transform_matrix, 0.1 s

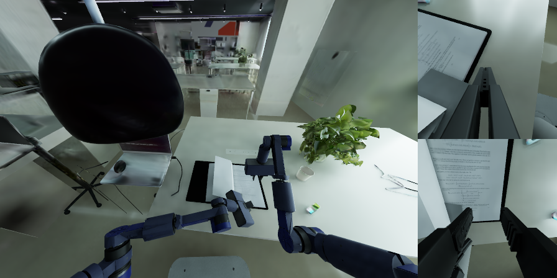R 553 -287 144, -1 -11 -99, -11 -99 11, 32. L 418 -217 59, 16 -64 -75, -97 -24 0, 0. Base. Camera 175 1 755, 78 -2 -63, -2 -100 0
right matrix: 0.994 -0.110 -0.015 0.553 -0.111 -0.988 -0.106 -0.287 -0.003 0.107 -0.994 0.144; gripper: 0.032
left matrix: 0.182 -0.970 0.161 0.418 -0.728 -0.243 -0.641 -0.217 0.661 -0.001 -0.751 0.059; gripper: 0.000
base: 0.000 0.000 0.000

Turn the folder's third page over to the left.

right matrix: 0.993 -0.117 -0.027 0.547 -0.120 -0.964 -0.238 -0.338 0.002 0.239 -0.971 0.106
left matrix: 0.182 -0.970 0.160 0.456 -0.728 -0.243 -0.641 -0.226 0.661 0.000 -0.751 0.054
